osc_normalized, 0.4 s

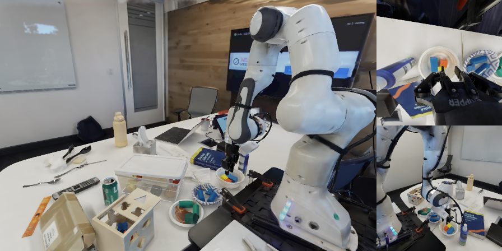R 348 -152 99, -1 1 -100, -5 100 1, 38. Camera -93 579 633, 68 -65 -33, -68 -73 4

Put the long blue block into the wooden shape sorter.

[0.002, -0.006, 0.000, 0.000, 0.000, 0.000, 0.15]
